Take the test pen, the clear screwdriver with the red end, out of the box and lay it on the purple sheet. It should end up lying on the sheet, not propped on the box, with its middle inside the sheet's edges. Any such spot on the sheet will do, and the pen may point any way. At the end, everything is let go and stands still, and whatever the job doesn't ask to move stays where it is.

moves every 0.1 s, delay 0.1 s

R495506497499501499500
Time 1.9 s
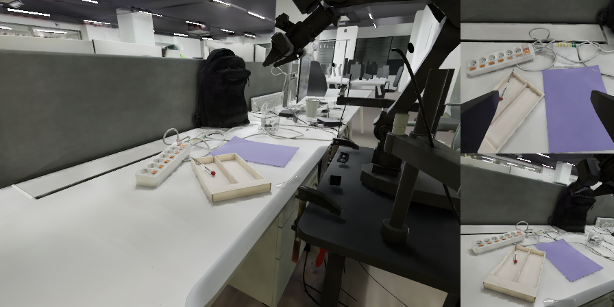C520 R531500449434565539552501586087

R490512494498502497500
R480527488495504494488
R473537485493505492488
R466547480492506489488
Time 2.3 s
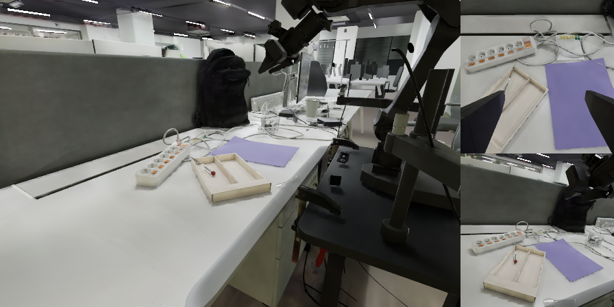C520 R525507446440570538554501584074

R462551480491507488493
R461553479491508488487
R462553481491508488494
R462554482491508488487
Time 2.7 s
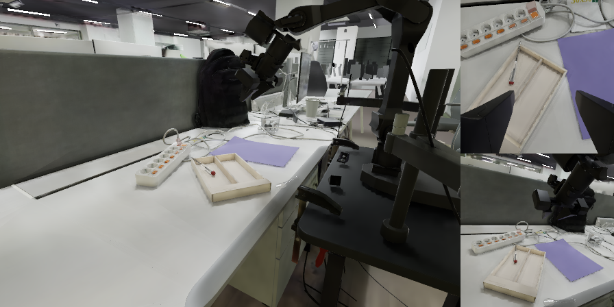C520 R511528437456583534562501578054

R462555484491508488494
R462555487491508489486
R463555489491507489494
R470550495492506490493
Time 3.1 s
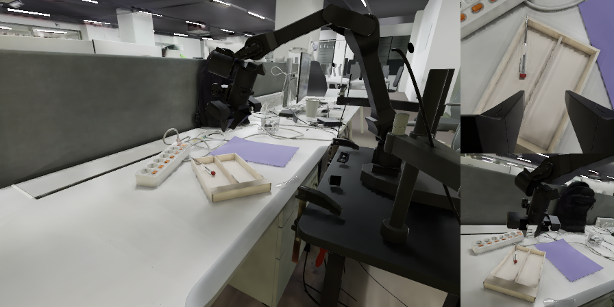C520 R499548431473592529570498572038

R476543500494505492500
R485529503497503496500
R491519504
R496508503
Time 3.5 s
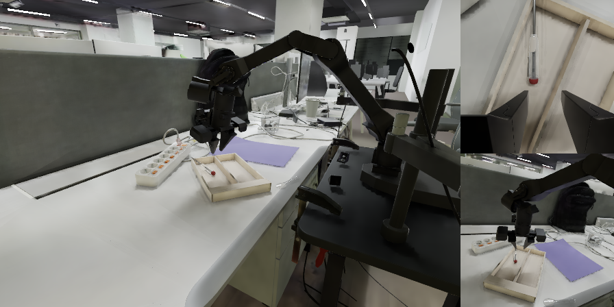C520 R489566430485596523574496567031

R498502501
hold
hold
hold
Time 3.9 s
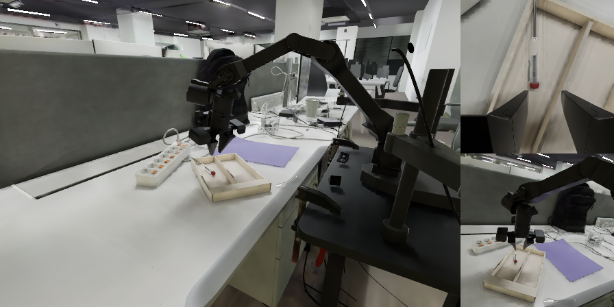C520 R489567431485596523575496566031

hold
R494506502
R488511503
R485525506499499499500
R484533509
R489531508
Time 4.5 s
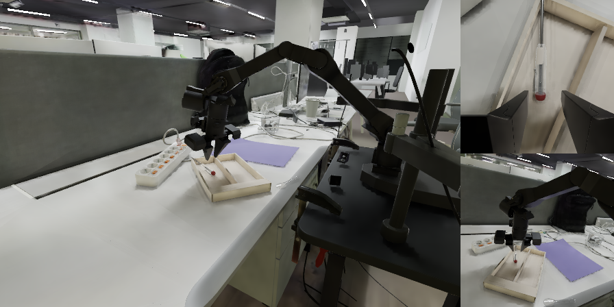C520 R485572432485596523574496567031

R493525506
R496517504
R497512503
R499506502500500500470
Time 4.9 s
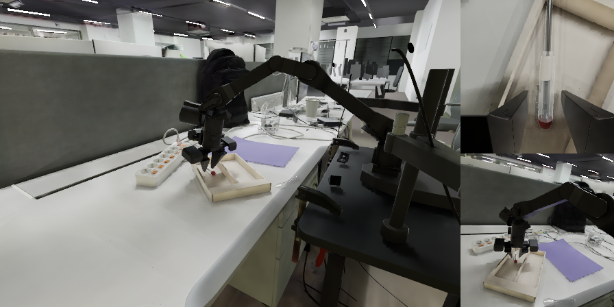C520 R482583435485596522574496567031

R500502501500500500470
R500500500500500500485
R500500500500500500488
R500500500500500500488
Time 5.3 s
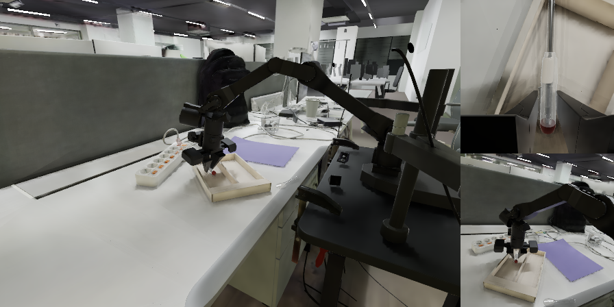C520 R482584435485597522574496567013

R500500500500500500488
R500495500
R500490500
R501478502
R503469503
R507468506
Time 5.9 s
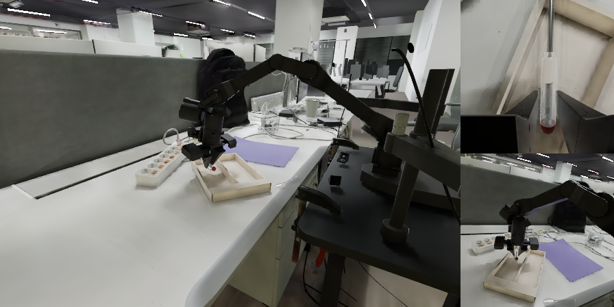C520 R482579435486597522574496567013

R510470508
R511480508
R509489506
R505497503
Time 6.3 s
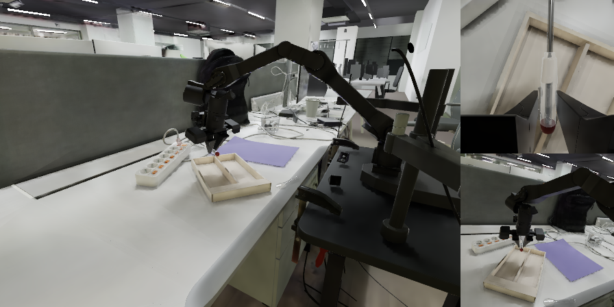C520 R485568439485596522574496567013

hold
hold
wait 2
R505498506
R510496511499500499490
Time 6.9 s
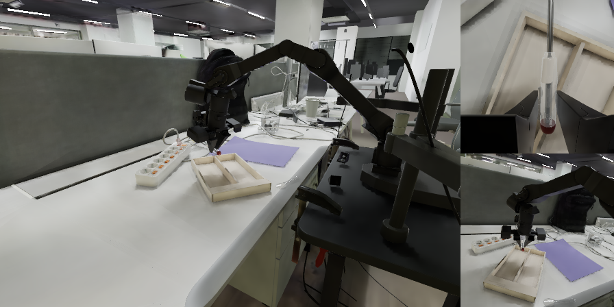C520 R486568439486597522574496567013

R523494526498500498490
R533492536497500497490
R542495545496500497490
R545497549496500497490
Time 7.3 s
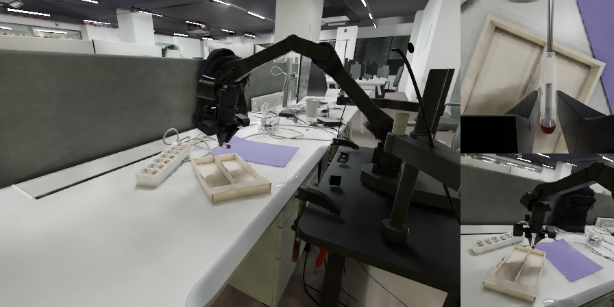C520 R496565450488598518574497567013

R547502551496500496490
R547505551496499496490
R546513550495499496490
R545519548495500496490
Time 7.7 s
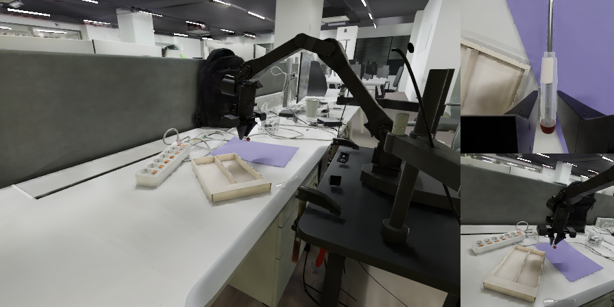C520 R515566470492599512574498567013

R537528540497500497490
R531535533
R518533519
R510528510
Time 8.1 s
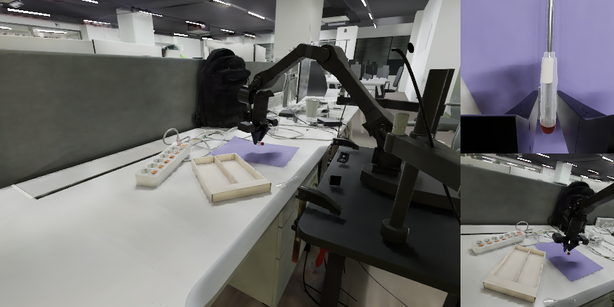C520 R529577485495600508574498567013

R503519503
R501513502
R500506501
R500502500
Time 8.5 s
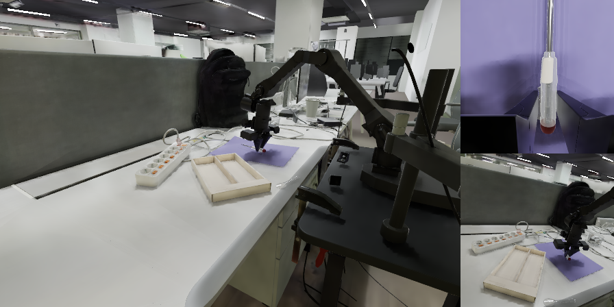C520 R531584486495600507574499567013

hold
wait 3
R500500500499500500518
R500500500499500500518
R500500500500500500517
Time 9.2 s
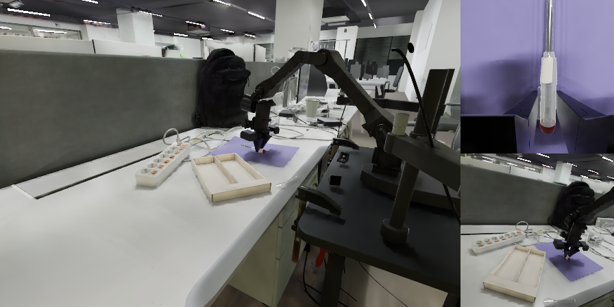C520 R531584486495600507574499567023

hold
hold
hold
hold
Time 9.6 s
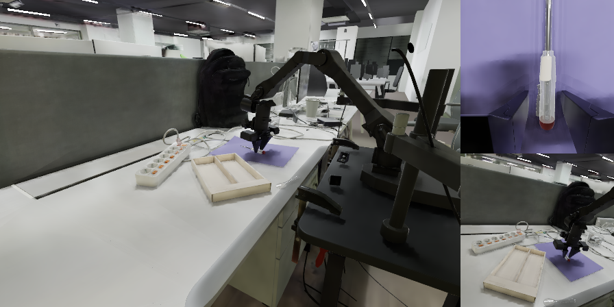C520 R531584486495600507574499567030

R500493500500500500518
R500485500500500500518
R502469498500500500524
R504456495500500500515
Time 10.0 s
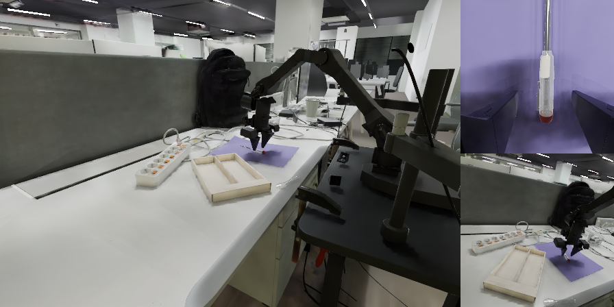C520 R531580486495600507574499567054

R507453493500500500525
R509456490500500500515
R508470492500500500511
R505480494
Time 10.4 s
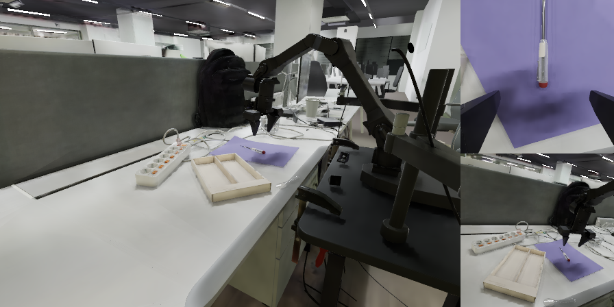C520 R533564484495600506574499567085

R502492497
R501497499
hold
hold
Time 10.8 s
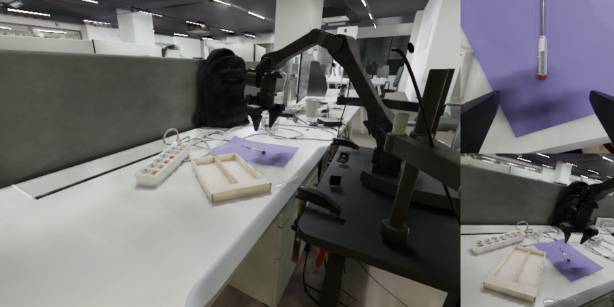C520 R534559483495600506574499567085

hold
hold
hold
hold
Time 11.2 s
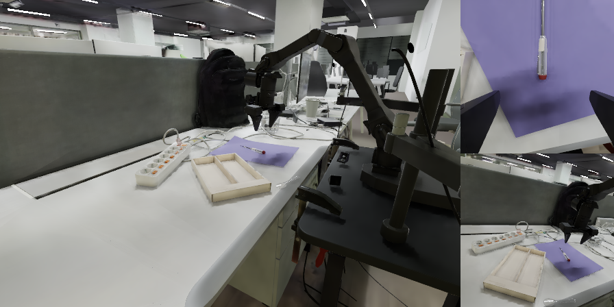C520 R534559483495600506574499567085

hold
hold
hold
hold
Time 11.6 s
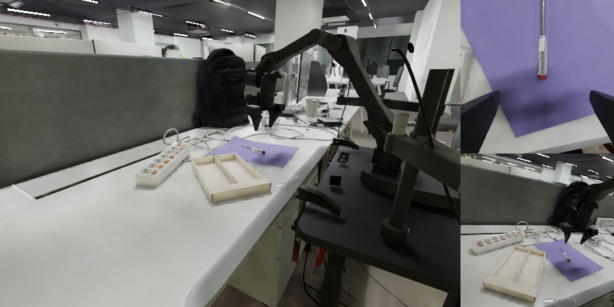C520 R534559483495600506574499567085

hold
hold
hold
hold
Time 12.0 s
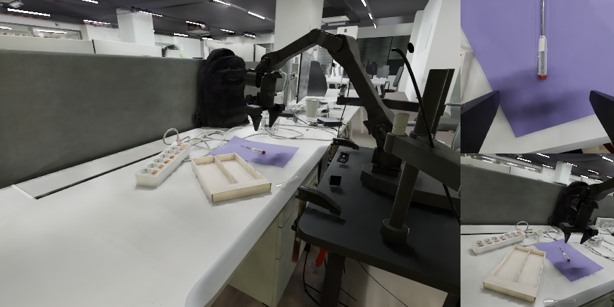C520 R534559483495600506574499567085

done
